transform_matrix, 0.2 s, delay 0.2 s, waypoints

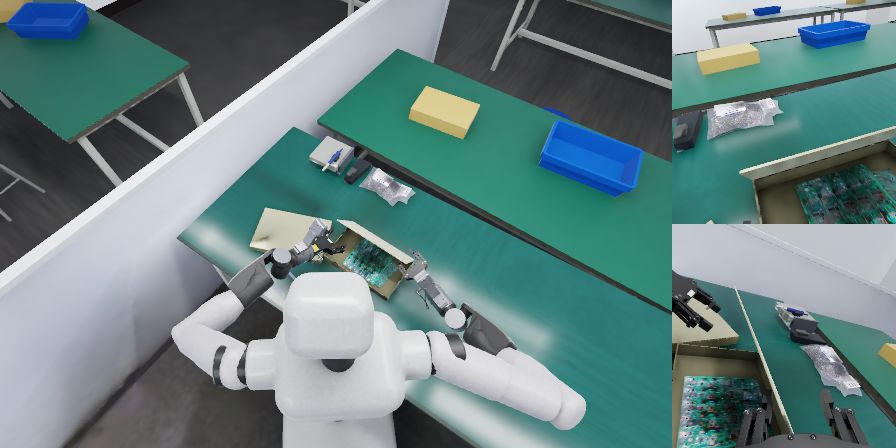R 369 -252 175, 89 43 -12, 44 -82 37, 46. L 480 -26 127, 54 -72 -43, -81 -58 -7, 70. Camera -154 14 1256, 53 -3 -85, -5 -100 0
right matrix: -0.059 0.444 0.894 0.369 0.385 -0.816 0.431 -0.252 0.921 0.370 -0.122 0.175; gripper: 0.046
left matrix: 0.198 -0.815 0.545 0.480 -0.391 -0.575 -0.718 -0.026 0.899 -0.071 -0.433 0.127; gripper: 0.070

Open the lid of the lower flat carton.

right matrix: -0.017 0.455 0.890 0.385 0.341 -0.834 0.433 -0.271 0.940 0.310 -0.141 0.177; gripper: 0.045
left matrix: 0.196 -0.814 0.546 0.479 -0.386 -0.576 -0.720 -0.025 0.901 -0.070 -0.427 0.125
